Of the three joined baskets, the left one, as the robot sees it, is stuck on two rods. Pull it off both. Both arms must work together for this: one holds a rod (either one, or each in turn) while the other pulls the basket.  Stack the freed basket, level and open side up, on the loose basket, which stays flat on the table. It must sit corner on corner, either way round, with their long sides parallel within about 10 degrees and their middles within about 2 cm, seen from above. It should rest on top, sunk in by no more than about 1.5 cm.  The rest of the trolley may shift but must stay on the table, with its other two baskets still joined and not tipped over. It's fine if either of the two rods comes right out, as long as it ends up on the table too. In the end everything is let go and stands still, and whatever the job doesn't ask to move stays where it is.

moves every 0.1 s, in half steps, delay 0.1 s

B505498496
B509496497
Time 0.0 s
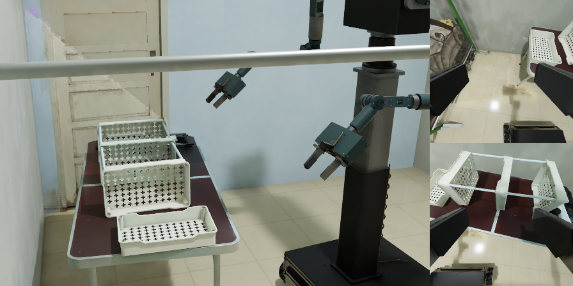C520 R497650797430567473462497592080e625606853 L577651604432568471460498591080e707606653 E500547

B514494497
B517493497
B518493497
B518493498
B518492498
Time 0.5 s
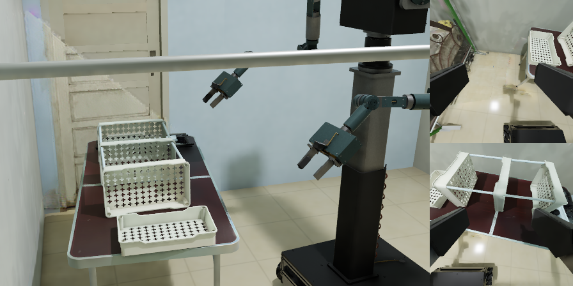C520 R492650798430567474462497593080e621606853 L571651604432568472460498592080e702606652 E500547

B518492497
B518492497
B518492497
B518492498
B517493498
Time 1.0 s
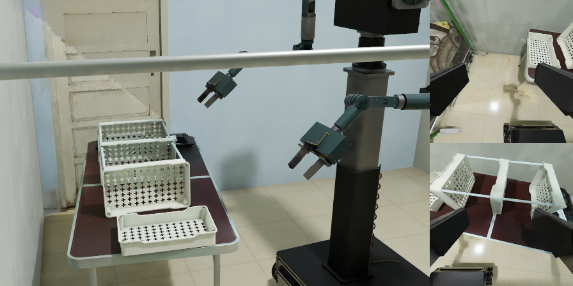C520 R486650799430567474463497593080e615606853 L563651605432568472461498592080e695606652 E500547

B517493497
B517493497
B518492497
B518492497
B518492497
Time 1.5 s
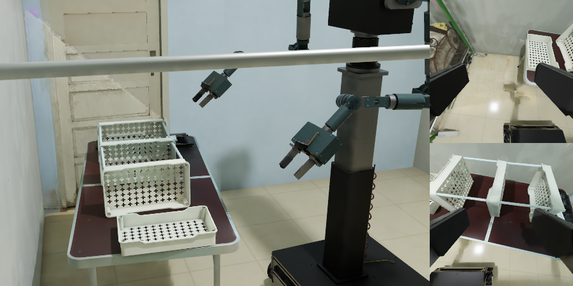C520 R480650800430567475463497593080e610606854 L556651605431568473461498592080e688606652 E500547

B518492497
B518492498
B518492498
B518493497
B518493497
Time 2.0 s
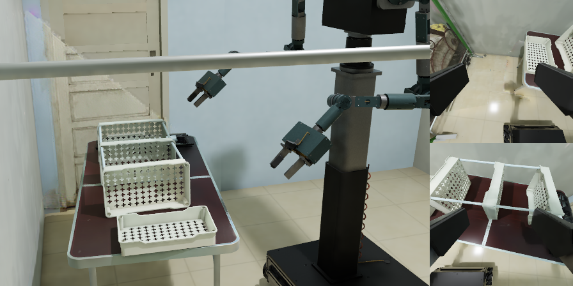C520 R474650801430567475464497593080e604606854 L549651606431568473462498592080e681606652 E500547

B518493497
B518492497
B518492498
B517492497
B517492497
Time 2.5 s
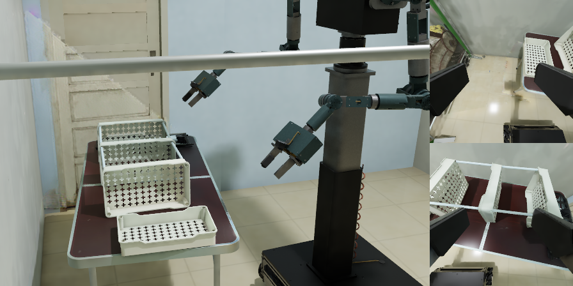C520 R468650803429567476465497593080e599606854 L542651607431568474463498593080e674606652 E500547

B517492497
B518493497
B518493498
B518493498
B518492497
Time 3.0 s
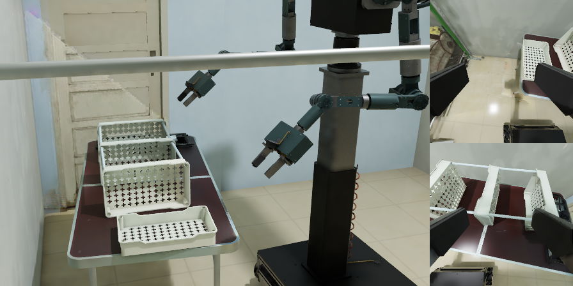C520 R462650804429567476465497594080e593606855 L535651608431568474463498593080e667606652 E500547

B518492497
B518492497
B518492497
B518492497
B518493498
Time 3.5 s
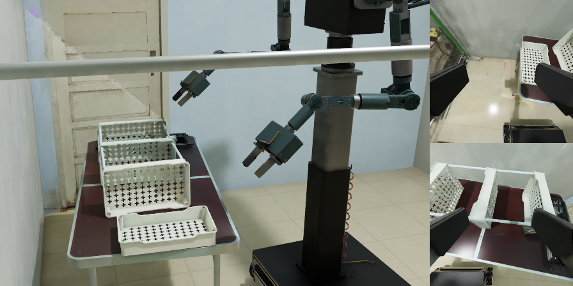C520 R456650805429567477466497594080e587606855 L527651609431568475464498593080e660606652 E500547

B518493498
B518493497
B518492497
B517492497
B517492497
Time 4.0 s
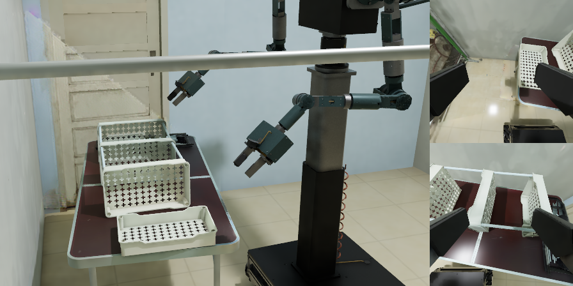C520 R450650807429567477466497594080e582606856 L520651609431568475465498593080e653606651 E500547

B517492498
B518493498
B518493498
B518493497
B518492497
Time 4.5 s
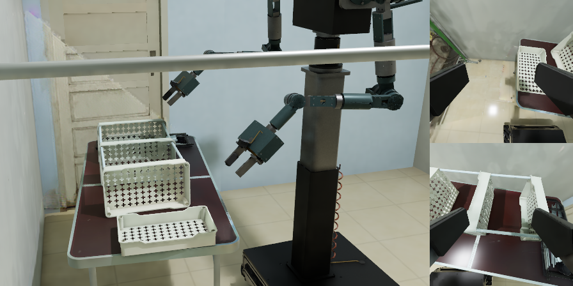C520 R445650808429567477467497594080e576606856 L513651610430568475465498594080e646606652 E500547

B518492497
B518492497
B518492497
B518492498
B518493498
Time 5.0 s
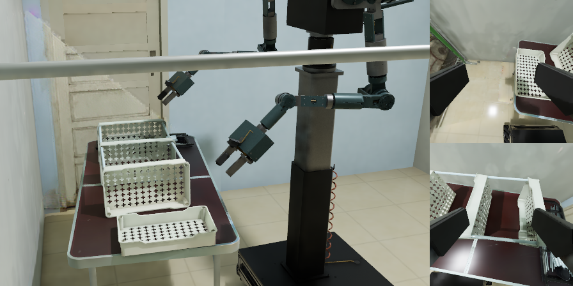C520 R439650809429567478468497595080e571606857 L506651611430568476466498594080e639606652 E500547

B518493498
B518493497
B518492497
B518492497
B518492497
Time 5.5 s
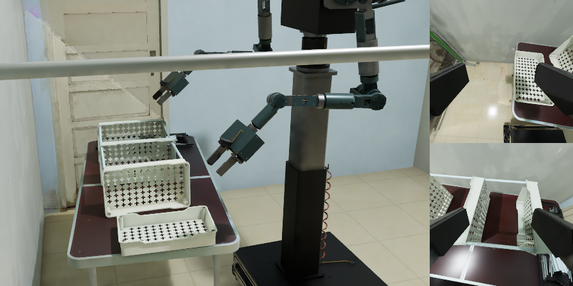C520 R433650811429567478468497595080e565606857 L499651612430568476466498594080e632606652 E500547

B518492497
B517493497
B517493498
B517493498
B518492497
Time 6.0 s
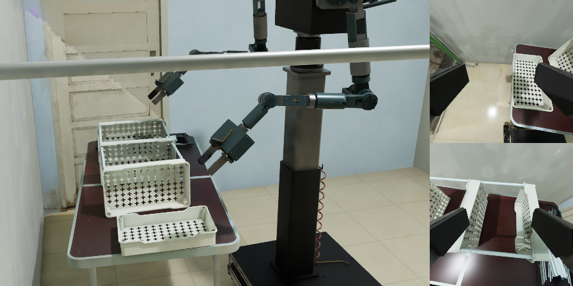C520 R427650812428567479469497595080e559606858 L492651613430568477467498594080e625606652 E500547

B518492497
B518492497
B518492497
B518492497
B518493498
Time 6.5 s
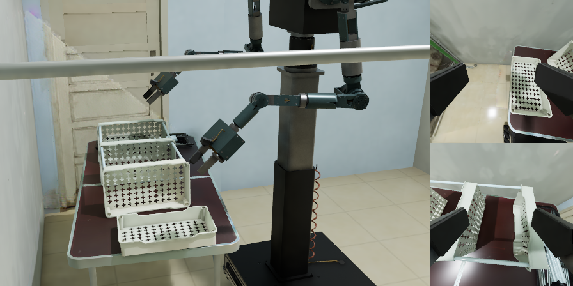C520 R421650814428567479470497595080e554606859 L484651615430568477468498595080e619606652 E500547

B518493498
B518493497
B518492497
B518492497
B518492497
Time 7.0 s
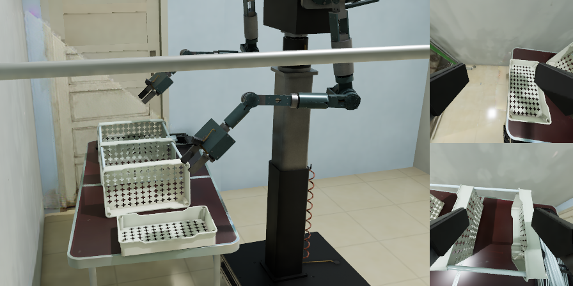C520 R415650816428567480470497595080e548606860 L477651616430568478468498595080e612606653 E500547

B518492498
B518493498
B518493498
B518493497
B518492497
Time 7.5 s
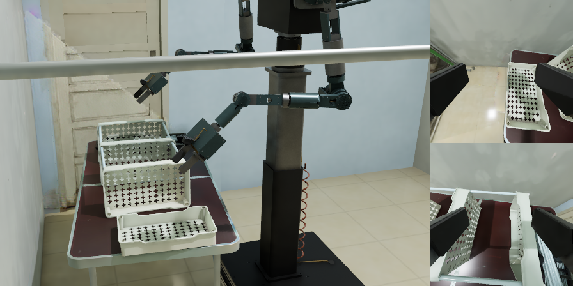C520 R409650817428567480471497596080e543606860 L470651617430568478469498595080e605606653 E500547

B517492497
B517492497
B517492497
B518493497
B518493498
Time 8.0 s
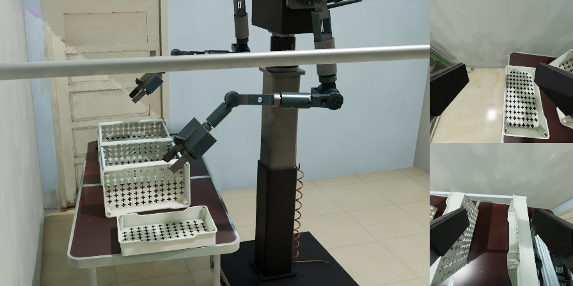C520 R403650819428567481471497596080e537606861 L463651618429568479469498595080e598606653 E500547

B518493498
B518492498
B513494498
B509496499
B505498499
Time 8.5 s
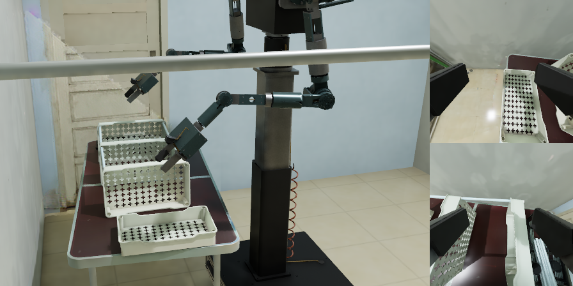C520 R398650820428567481472497596080e532606862 L457651619429568479470498595080e592606654 E500547

hold
hold
hold
hold
R500496479504496501462 L491496518508500502462
R499492458507492504462 L482492534514502502462
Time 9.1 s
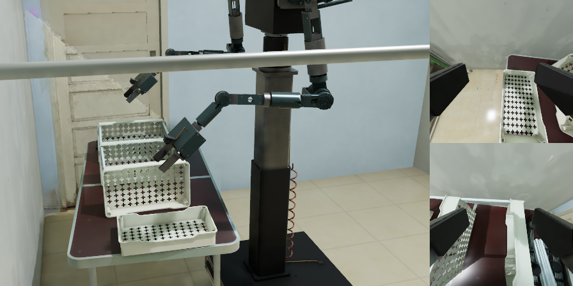C520 R398650819428567482471495596059e531606860 L456651620429568480470496595058e590606653 E500547

R500486425514482508484 L471488550526504505484
R500484404523476513500 L463486564535506508500
R499482400527472516500 L464484562538506507500
R501482401527468514500 L465484557540506507500
R501484409527468514500 L469486551540504507500
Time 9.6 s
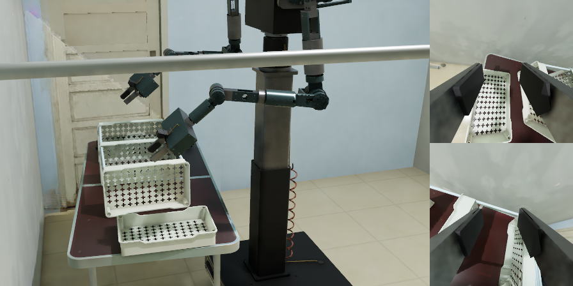C520 R398646796425562478452471583044e528606853 L447648638425566507476463589043e586606649 E500547

R499484415527468516500 L472488548540504507500
R499484416529468516500 L472488548540506507500
R500484421529470514500 L473488544540506507500
R500484421527470514500 L473488544540506507500
R500484421529468516500 L473488544538506507500
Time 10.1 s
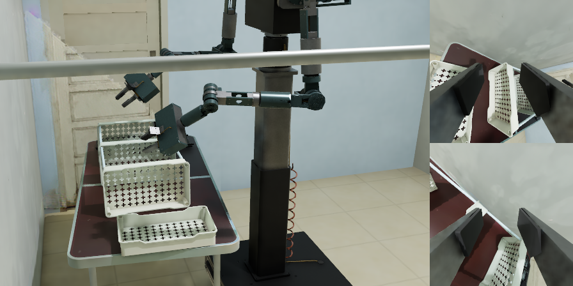C520 R398642774424558472437444554044e519604849 L439644652422552535484429568043e580604642 E500547

R500486421529468516500 L473488544538504507500
R500486419529468514500 L470488546540504507500
R499482416529470514500 L469486550540506507500
R498480412527470516500 L469486550540506507500
R499482406527468516500 L466486553542504508500
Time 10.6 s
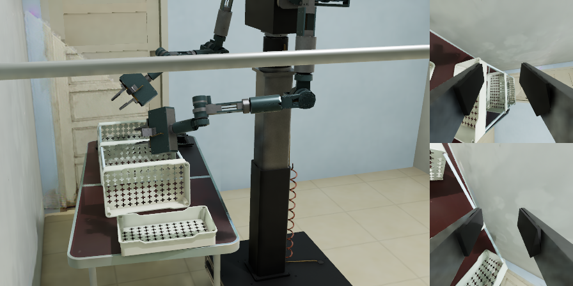C520 R398639751425556465437424515044e507600843 L432641665422529556492407537043e570602642 E500547

R500482404527470516500 L463484558542504508500
R500482413521476512500 L465484557536504506500
R499482423516482509500 L466484553530504504500
R497486443510488507500 L473486542520502504500
R499490458507492504500 L479488529512500503500
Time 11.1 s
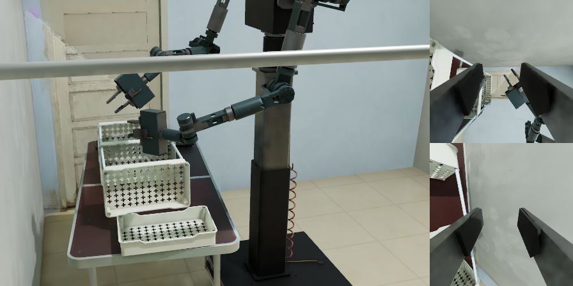C520 R398635730427555460445417488044e498595832 L424638680423507564498400507043e557600650 E500547

R502496480 L491496516506502502500
R500496494 L497498503
hold
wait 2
R500514500e500514500 L500514500e499514502
R500528500e500528500 L500528500e501528502
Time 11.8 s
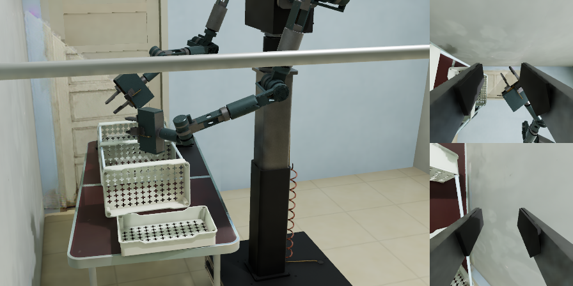C520 R398635727427555460446417486044e497595829 L422638682424504564499400505043e554600652 E500547

R499536502e500536500 L500534500e502536501
R500534500e500536500 L500536500e500534500
R500534500e500534500 L500536500e500534500
R500534500e500534500 L500534500e500534500
R500536500e500536500 L500534500e500536500
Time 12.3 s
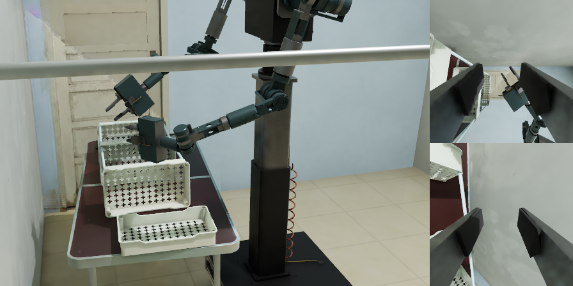C520 R398644727427555460446417486044e497603829 L422647682424504564499400505043e554608652 E500547

R500536500e500536500 L500536500e500536500
R499536502e500536500 L500536500e500536500
R500534500e500534500 L500534500e500534500
R500534500e500534500 L500536500e500534500
R500534500e500536500 L500536500e500536500
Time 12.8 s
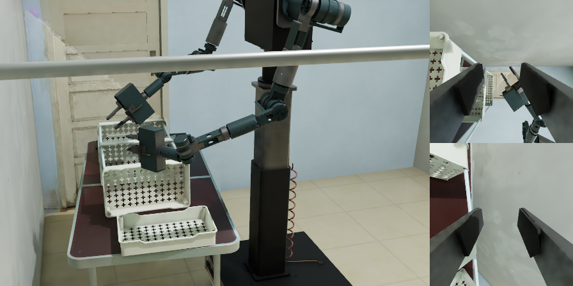C520 R398653727427555460446417486044e497612829 L422656682424504564499400505043e554617652 E500547

R500536500e500536500 L500534500e502536501
R500536500e500534500 L499534502e500534500
R500534500e500534500 L500536500e500534500
R500534500e500536500 L500536500e500536500
R500536500e500536500 L500536500e500536500
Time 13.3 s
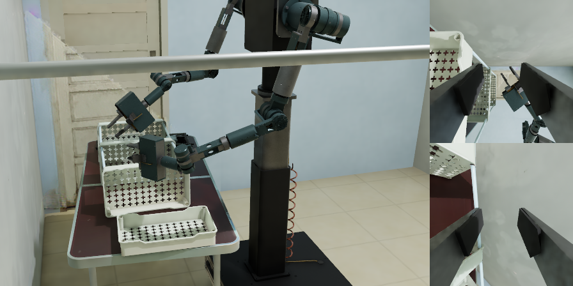C520 R398661727427555460446417486044e497620829 L422664682424504564499400505043e554626652 E500547

R500536500e500534500 L500536500e500534500
R500536500e500534500 L500536500e500534500
R500534500e500534500 L500534500e502536501
R500534500e500536500 L500534500e502536501
R500536500e500534500 L500536500e500536500
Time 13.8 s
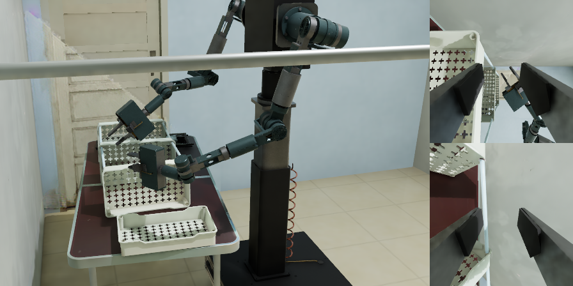C520 R398670727427555460446417486044e497629829 L422673682424504564499400505043e554634652 E500547

R500536500e500534500 L500536500e500534500
R500534500e500534500 L500534500e500534500
R500534500e500536500 L500534500e502536501
R500522500e500524500 L500524500e500524500
R500512500e500510500 L500512500e500510500
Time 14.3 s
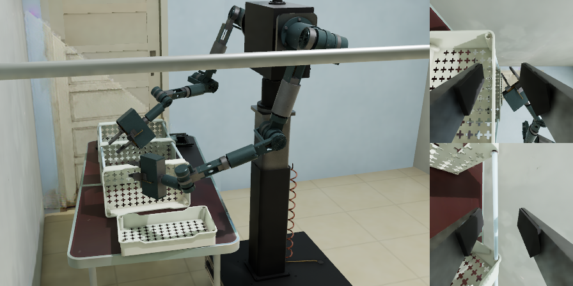C520 R398679727427556460445418485044e497637829 L422681682424504564499400505043e554642652 E500547

R500506500e500506500 L498506499e500506500
R500504500e500508500 L498504499e502508501
R501506498e500510500 L500504500e504512501
R500508500e500508500 L500506500e502508501
R502506501e499506502 L500506500e502508501
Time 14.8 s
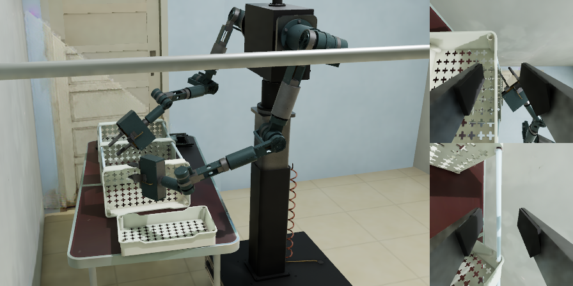C520 R398679727427555460446417485044e497638829 L422682681424504564499400505043e553643652 E500547

R500506500e499508502 L500506500e504510501
R500506500e500506500 L499506502e502508501
R500506500e500506500 L499506502e502508501
R500506500e500508500 L500506500e502510499
R500506500e500506500 L500508500e502508499
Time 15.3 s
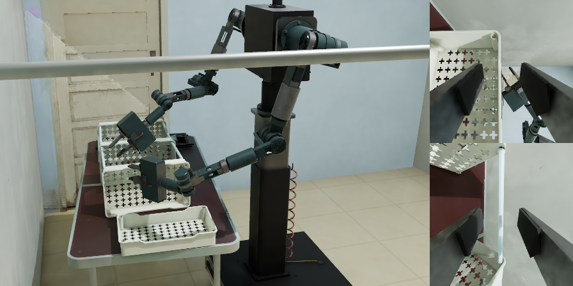C520 R398681727427555460446417485044e497640829 L422683682424504565499400505043e553644652 E500547

R500506500e500506500 L500506500e502506501
R500506500e500508500 L500504500e504510501
R500506500e500510500 L500504500e504512501
R500506500e500508500 L500506500e502508501
Re500504500 L500504500e502504501
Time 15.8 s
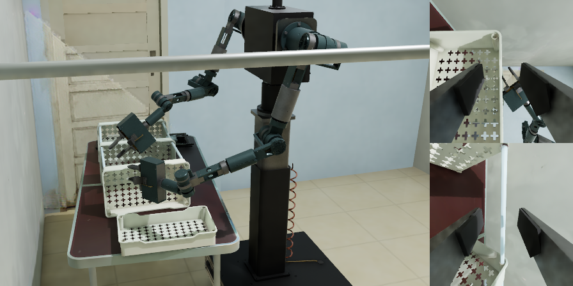C520 R398682727427555460446417485044e497641829 L422684682424504564499400505043e553646652 E500547

Re499504502 Le502506501
Re499504502 Le504506501
Re500504500 Le504506501
Re500504500 Le504506501
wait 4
R488508497 L491500516
R477514493 L484500533
R464520488 L480498550
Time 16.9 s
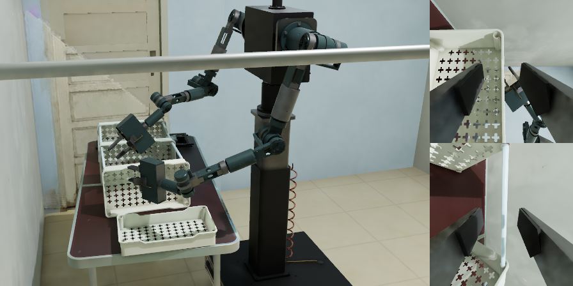C520 R395684727427555460446417485044e495639827 L421685684423504564499400505043e552645654 E500547

R455524483 L477498558500498500500
R459522484 L479498559
R463522483 L481500559
R473518486498500499487 L487500546502500501483e486496504
R480512488498500499487 L490498535502500501483e491498495
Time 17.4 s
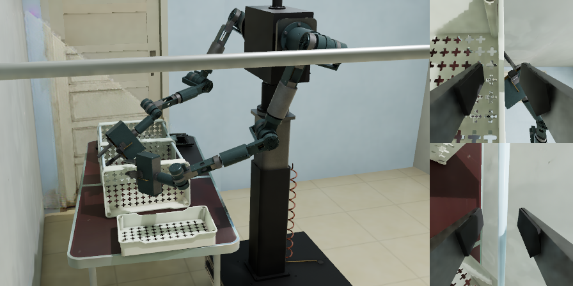C520 R385690723427555460446417485035e490633820 L415684700423503564499400504031e548644660 E500547

R489506495500500500466 L497504518498502499469
R498500499500502500468 L501502504500502500473
R500502500500500500490 L500500500500500500494
R501500498500500500491e493496504 L499500502500500500494
R499500502500500500491 L501502502500500500494
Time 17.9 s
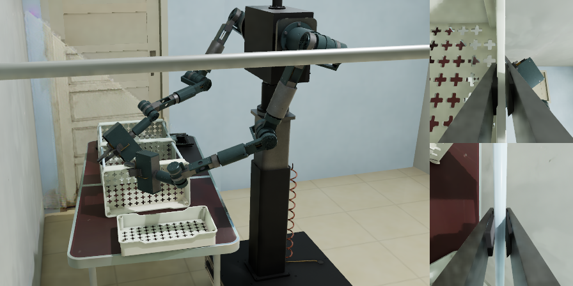C520 R384691722427555460446417486010e489631818 L415685701423504564498400504006e547643659 E500547

hold
hold
hold
hold
hold
L501500496
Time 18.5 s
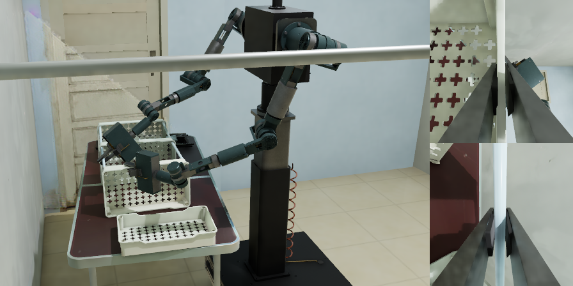C520 R384691722427555460446417486010e488631818 L415685701423504564498400504006e548644659 E500547

L502500492500496500494
L505502491500494500494
L507502490501494498494
L505500489502492499494e520512487
L506502487502492501494e519510485
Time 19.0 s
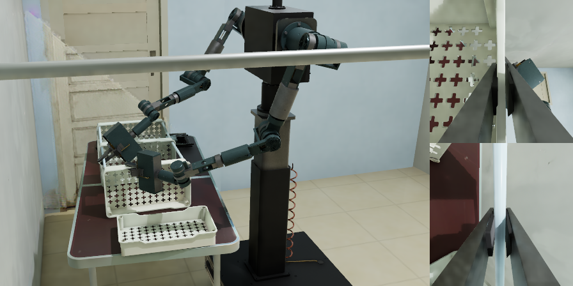C520 R384691721427555459446417486010e488631818 L416685699420504559498400504006e551646660 E500547

L507504490
L504502493500496500494
hold
hold
hold
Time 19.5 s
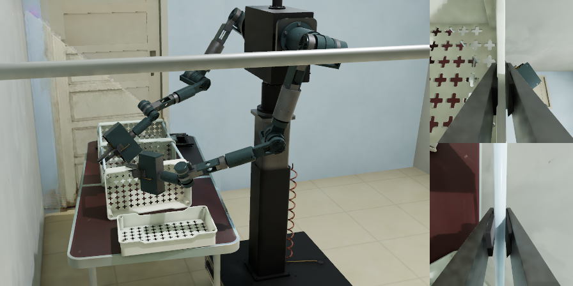C520 R384691721427555459446417486010e488631818 L417685697418504557498400504006e555647658 E500547

hold
R500500500500500500533 L500500500500500500528
R500500500500500500533 L500500500500500500528
R500502500500500500517 L500502500500500500513
hold
